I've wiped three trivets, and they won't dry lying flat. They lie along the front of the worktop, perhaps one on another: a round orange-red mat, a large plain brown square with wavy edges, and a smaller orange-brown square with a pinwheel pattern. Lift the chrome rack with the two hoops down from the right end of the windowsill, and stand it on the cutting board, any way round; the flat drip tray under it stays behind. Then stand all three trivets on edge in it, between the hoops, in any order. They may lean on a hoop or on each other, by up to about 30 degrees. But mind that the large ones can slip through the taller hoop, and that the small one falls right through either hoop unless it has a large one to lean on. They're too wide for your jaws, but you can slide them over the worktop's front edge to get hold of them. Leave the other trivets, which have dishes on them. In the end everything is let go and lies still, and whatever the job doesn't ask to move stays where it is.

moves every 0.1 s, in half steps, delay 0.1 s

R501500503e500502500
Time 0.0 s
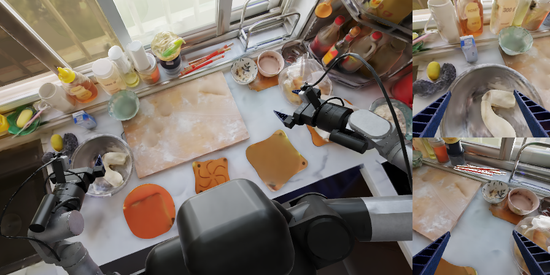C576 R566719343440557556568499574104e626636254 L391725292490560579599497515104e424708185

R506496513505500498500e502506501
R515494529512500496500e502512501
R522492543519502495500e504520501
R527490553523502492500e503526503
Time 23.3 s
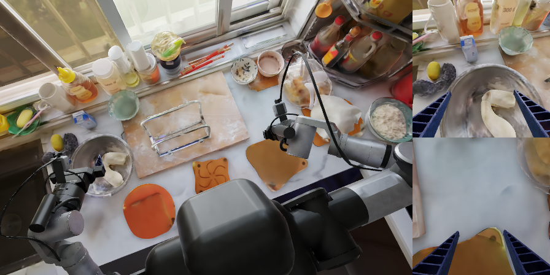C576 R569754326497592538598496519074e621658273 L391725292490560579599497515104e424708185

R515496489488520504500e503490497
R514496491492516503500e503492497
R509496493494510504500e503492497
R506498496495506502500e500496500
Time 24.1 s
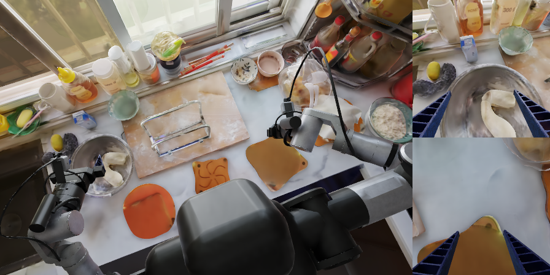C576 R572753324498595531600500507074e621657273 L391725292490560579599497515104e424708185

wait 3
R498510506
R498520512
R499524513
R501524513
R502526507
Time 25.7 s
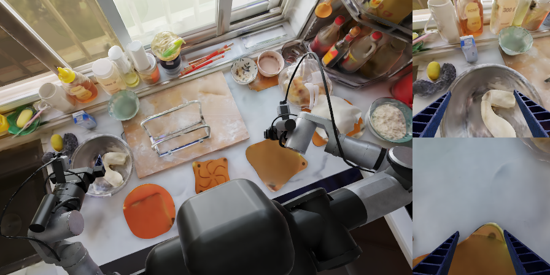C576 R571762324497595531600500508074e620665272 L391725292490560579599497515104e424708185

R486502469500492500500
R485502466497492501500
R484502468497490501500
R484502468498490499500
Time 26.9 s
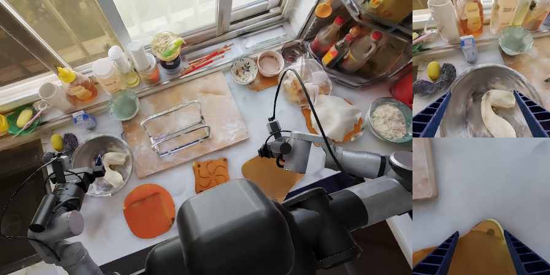C576 R562762308491595531596500529076e622665268 L391725292490560579599497515104e424708185

R489504462496490499500
R488502463496490499500
R491504469497492501500
R494504476497494501500
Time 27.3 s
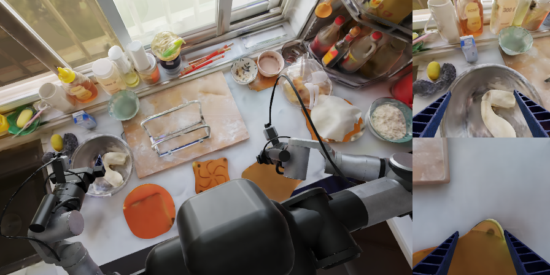C576 R560762304490595530594499535076e622665267 L391725292490560579599497515104e424708185

R495494485
R496482494
R501474498502500505465
R505472498506502511465
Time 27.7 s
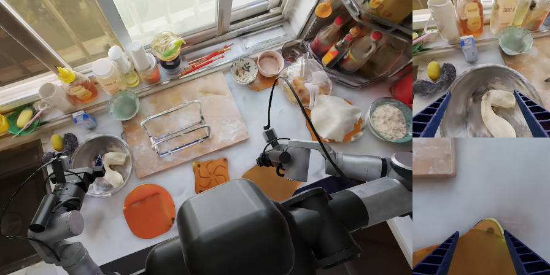C576 R560760302488595529593501536068e622662267 L391725292490560579599497515104e424708185

R509476488504502512479
R507476488502500511500
R512478485505502515500
R515480484508502518500
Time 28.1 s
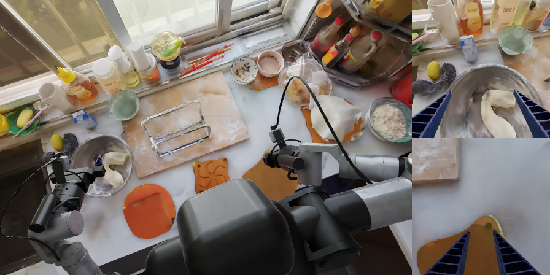C576 R561754301479592533593508535040e625649265 L391725292490560579599497515104e424708185

R517486477504502517500
R517484479505504519500
R517482483507504520500
R521484484506504517500
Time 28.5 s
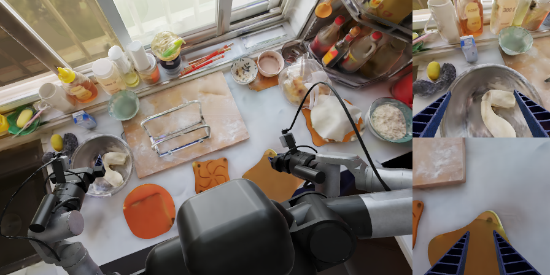C576 R563750298466586539592520535040e627639254 L391725292490560579599497515104e424708185

R520484486508506518500
R518482486507506520500
R518484486505504519500
R518484487508504518500
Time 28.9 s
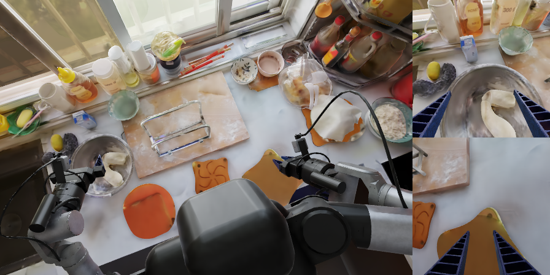C576 R566746295455577545589532533040e627636239 L391725292490560579599497515104e424708185

R518482486507504520500
R516484485505504519500
R518484486506504517500
R517482483507504520500
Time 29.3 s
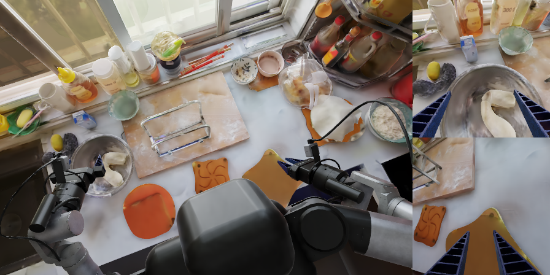C576 R569741293446567550584543534040e626634230 L391725292490560579599497515104e424708185

R517486483507504520500
R512496490503502510500
R505500498
hold
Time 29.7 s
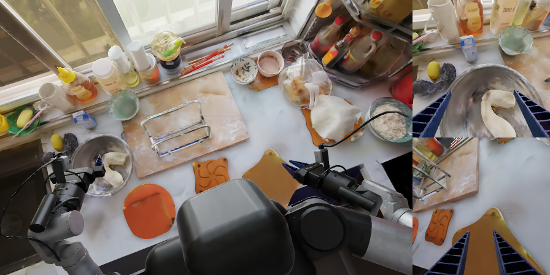C576 R571739291440559554580550534040e625635225 L391725292490560579599497515104e424708185

hold
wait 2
R508506490497506503500e497504486
R534520468491524512500e490516460
R562538434485544522500e478528429
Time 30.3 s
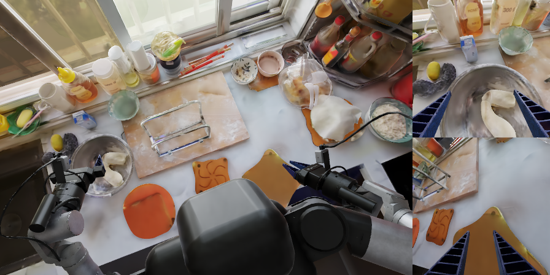C576 R574740288442558557580554527040e623638220 L391725292490560579599497515104e424708185

R567554393478560534500e463542407
R545562359475568544500e448554395
R507562338474568552500e434560398
R465552339475564555500e426560407
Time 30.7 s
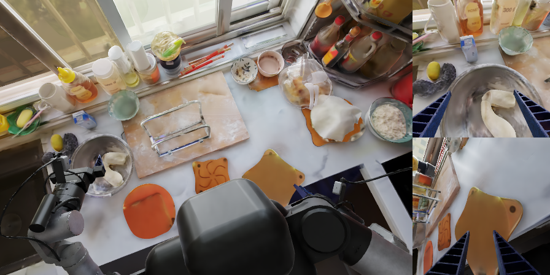C576 R583750266453553570565575487040e615645204 L391725292490560579599497515104e424708185

R435538357481554550500e426554425
R428522393486540542500e438546449
R448514435492522527500e460528470
R479506477498508510500e485514490
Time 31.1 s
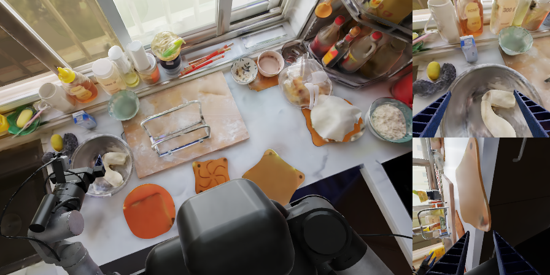C576 R570756239462548579525588459040e602655190 L391725292490560579599497515104e424708185

R495502496
hold
hold
hold
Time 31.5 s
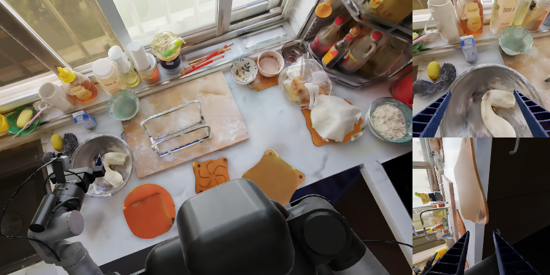C576 R570756238463547580524588459040e600658189 L391725292490560579599497515104e424708185

R499510504509502505500
R499522508518506513500
R498522506514504509500
R496520509510502508490
R496518516514504509490
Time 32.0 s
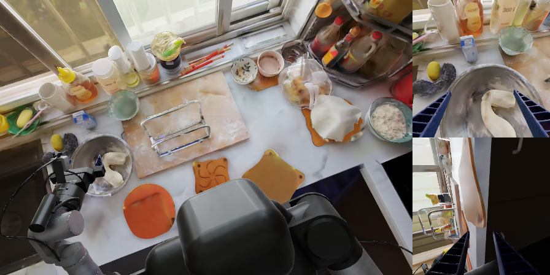C576 R570759240462535585516593468036e598669190 L391725292490560579599497515104e424708185

R494516515510504508494
R492512516505502504500
R490506522506500502500
R492504521
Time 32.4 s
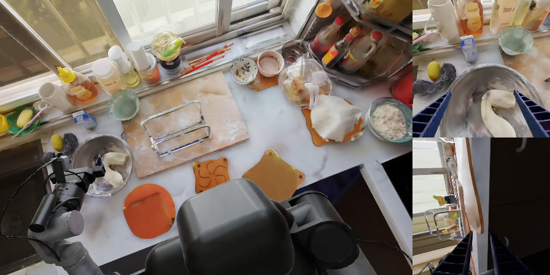C576 R568762243462529588512596473030e596676192 L391725292490560579599497515104e424708185

R493502519504500501500
R492502521
R491502522504500501500
R495502513504500501470
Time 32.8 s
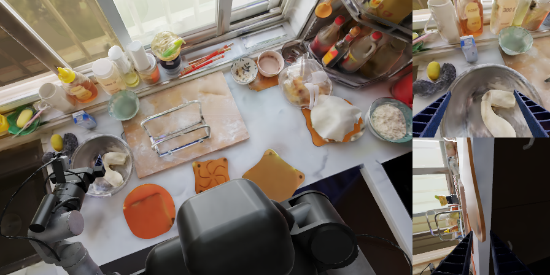C576 R567762247462527588511596475030e596678193 L391725292490560579599497515104e424708185

R499502504502502501470
R500500500500502500485
R502502501498500499487
R503502499498500499487
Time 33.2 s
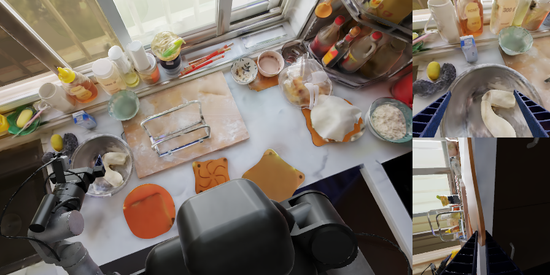C576 R566762248462525589510597477013e595679193 L391725292490560579599497515104e424708185

R503502499500500500487
R502490501506500502490
R502476501509500504490
R500472500511500504490
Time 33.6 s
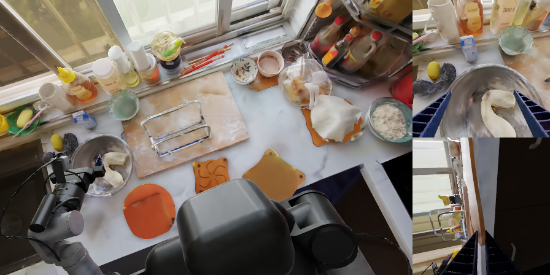C576 R566760249461522590509598480012e595679193 L391725292490560579599497515104e424708185

R500482500507500503489
R498484499506500502491
R498474499507500503491
R499470497509500504492
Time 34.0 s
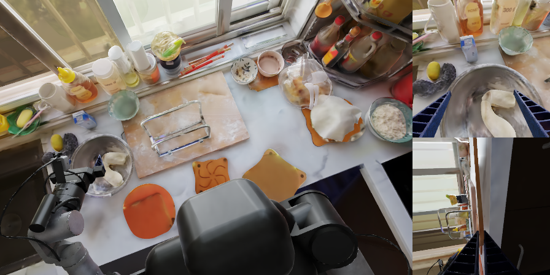C576 R566756249461517591507599485009e595679193 L391725292490560579599497515104e424708185

R501476498507500503493
R500488500504498501494
R497492501504498501494
R497492503
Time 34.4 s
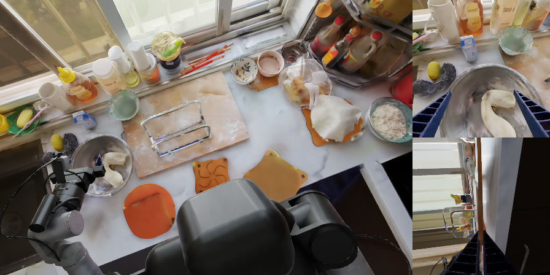C576 R567753248461514591506599488007e595679193 L391725292490560579599497515104e424708185

R497494503
R497494501
R497494501
R499496502
hold
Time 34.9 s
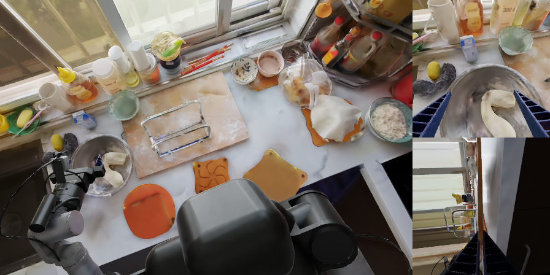C576 R566753248461512591505599489007e595679193 L391725292490560579599497515104e424708185

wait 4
R498496512497502501494
R493494523
R494490528499504502494
R494490526497506501494
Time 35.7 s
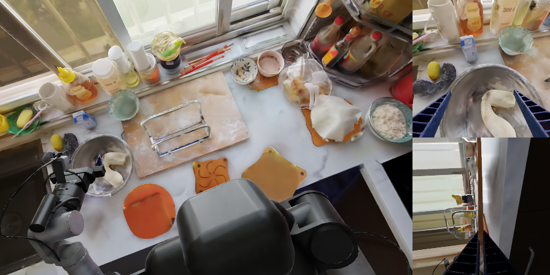C576 R565752251461513591504599488007e596677192 L391725292490560579599497515104e424708185

R494490526497504503494
R494490526497504503494
R496492528
R495492524497502501494
